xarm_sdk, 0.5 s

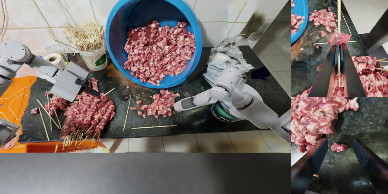R 445 -200 51, 38 13 -91, 30 -95 -1, 44. L 430 216 167, -12 -74 -66, -98 18 -1, 2. Base. Head 0 56. Camera 61 2 710, 56 0 -83, 0 -100 0
right.set_servo_cartesian([445.2, -200.4, 50.7, -179.6, -23.9, 17.5])
right.set_gripper_position(401)
left.set_servo_cartesian([430.4, 216.3, 166.8, -179.1, -48.5, -100.8])
left.set_gripper_position(22)
base.move(0.0, 0.0, 0.0)
head.move(0.0, 55.9)

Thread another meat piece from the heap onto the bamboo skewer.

right.set_servo_cartesian([442.6, -197.7, 15.3, -179.6, -23.7, 17.5])
right.set_gripper_position(353)
left.set_servo_cartesian([430.4, 216.3, 166.8, -179.0, -48.6, -100.9])
left.set_gripper_position(0)
